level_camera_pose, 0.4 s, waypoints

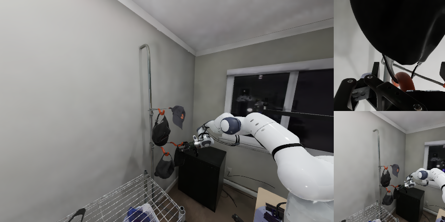R 123 556 1012, -95 27 11, -9 10 -99, 88. Camera 633, 0 16 99, 100 0 0
R531639503405527511491510401088

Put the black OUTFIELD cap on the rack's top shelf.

R529641505406530513489508401088
